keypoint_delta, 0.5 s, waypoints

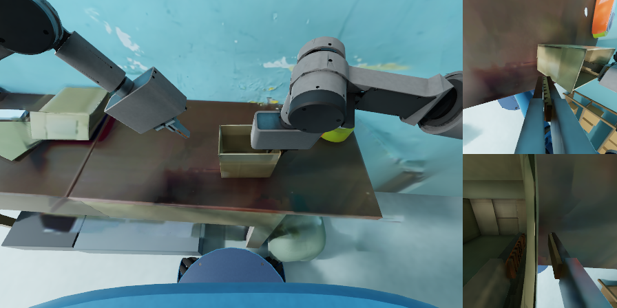R 114 439 288, 0 99 17, 100 0 0, 26. L -112 375 301, 53 85 0, 85 -53 0, 0. Base. Head 0 57. Camera 545, 0 84 54, 100 0 0

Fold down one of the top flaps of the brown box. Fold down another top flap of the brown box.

R499492498498500501498501501 L507502500500500500500499500 B500500500
